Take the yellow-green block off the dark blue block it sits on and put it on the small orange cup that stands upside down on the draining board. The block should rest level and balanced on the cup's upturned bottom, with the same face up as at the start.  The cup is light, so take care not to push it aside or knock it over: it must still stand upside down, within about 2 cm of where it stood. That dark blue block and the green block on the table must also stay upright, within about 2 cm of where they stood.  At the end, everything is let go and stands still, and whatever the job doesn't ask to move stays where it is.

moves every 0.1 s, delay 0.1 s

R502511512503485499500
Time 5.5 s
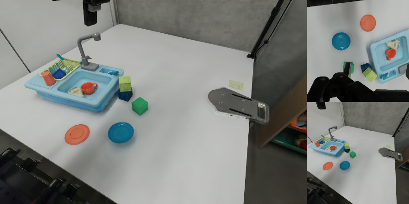C547 R463529325475596510423474558087e398443233

R504522523505471498500
R507537540508460498500
R510548554509454498500
R512555562509452498500
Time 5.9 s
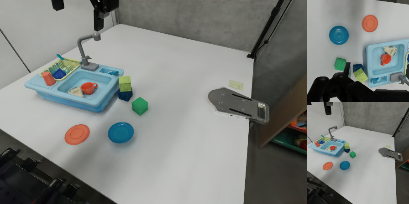C547 R463535330475596508409474533087e401443239

R514558565509451498500
R515559566509451498500
R516558566509451498500
R515558566510451498500
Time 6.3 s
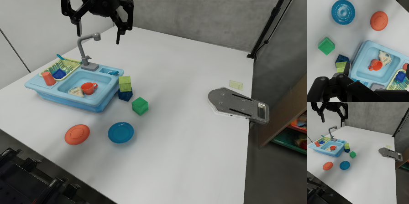C547 R465553346474597503405475483087e409447258

R514558566510451499500
R513559565510451499500
R513560564510451499500
R513561563511451499500
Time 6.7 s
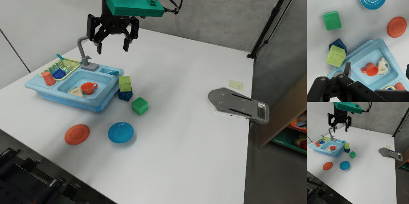C547 R468570363476597498425481437087e416456277

R514563561511451499500
R514565557511450499500
R513567554511450498500
R512565546510450497500
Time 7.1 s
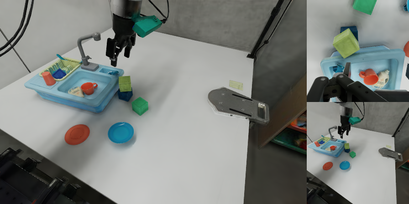C547 R469589379479598497465489407087e423469292

R510561539510450497500
R508549528507465498500
R506537519505479499500
R507520512503490500500
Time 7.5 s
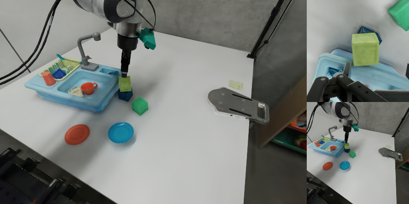C547 R469608388482598496507497400087e428483301

R507508508503495500500
R506500506502497500500
R505498505502498499500
R504498504
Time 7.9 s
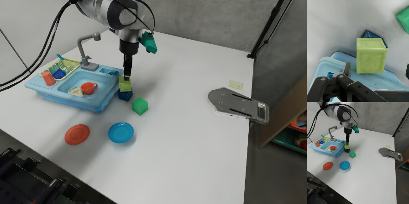C547 R470611390482598496512498401087e429487303

R503500503
R502500502
hold
hold
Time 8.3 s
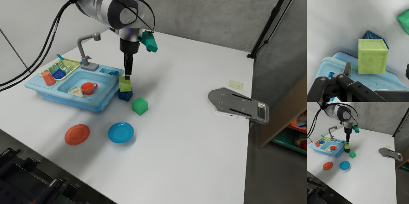C547 R471611391483598497513499401087e430487303

hold
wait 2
R497513502
R494525504
R492536503
